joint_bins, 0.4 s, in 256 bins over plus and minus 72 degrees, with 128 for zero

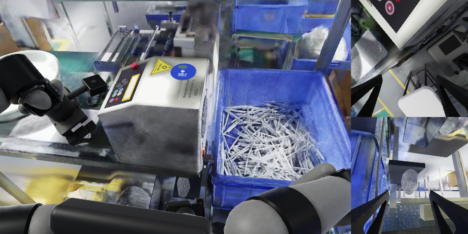R joints -58 35 -122 -124 -112 26 -73, 255 13 -82, 71 18 -68, -24 97 1, 66. L joints -89 98 -50 -142 76 82 -27, 273 253 256, 29 -2 -96, -64 -75 -18, 89. Camera -88 -96 745, 64 19 -75, 18 -98 -9

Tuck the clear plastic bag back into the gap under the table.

done
